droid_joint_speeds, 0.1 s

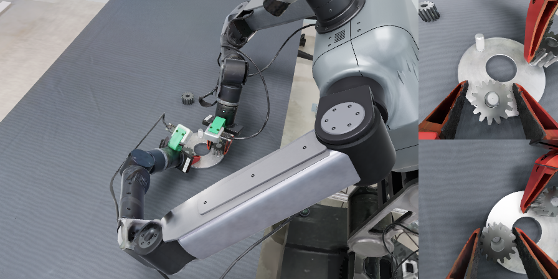R joints 6 155 -46 -47 -78 26, 257 -2 48, 8 42 -90, 98 -19 0, 42. L joints -9 150 -88 -22 47 73, 342 22 18, -32 -74 -60, -92 39 1, 57. Camera 122 614 829, 17 -62 -77, -97 -26 0

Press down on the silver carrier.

[-0.12, -0.01, -0.11, -0.09, 0.06, -0.11, 0.79, 0.01, 0.01, -0.02, 0.00, 0.00, 0.01, 0.38]
